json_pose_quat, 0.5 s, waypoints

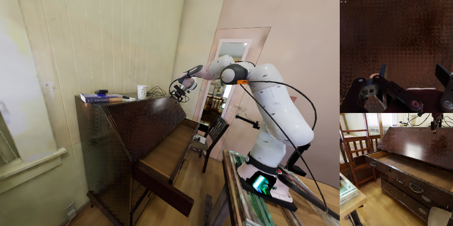R 698 -410 234, 49 -3 -87, 87 -4 49, 86. Camera 348 584 438, 32 -89 -32, -91 -39 16
{"arm": {"position": [0.698, -0.410, 0.234], "rotation": [0.185, 0.699, 0.669, 0.173], "gripper": 0.086}}

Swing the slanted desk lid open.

{"arm": {"position": [0.754, -0.411, 0.249], "rotation": [0.182, 0.700, 0.669, 0.172]}}
